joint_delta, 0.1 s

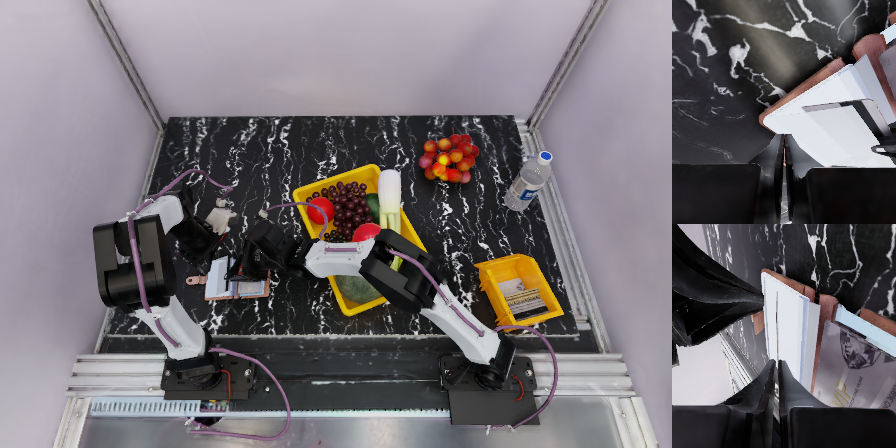R joints 63 139 96 9 -12 73, 228 284 35, 19 82 -54, 4 -56 -83, 1. L joints 11 100 57 -48 11 45, 252 351 16, 1 -19 -98, -55 -82 15, 0. Camera -172 14 963, 50 1 -86, 0 -100 -1

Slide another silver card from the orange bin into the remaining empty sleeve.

R501507503517497507514 L499505501499502497500
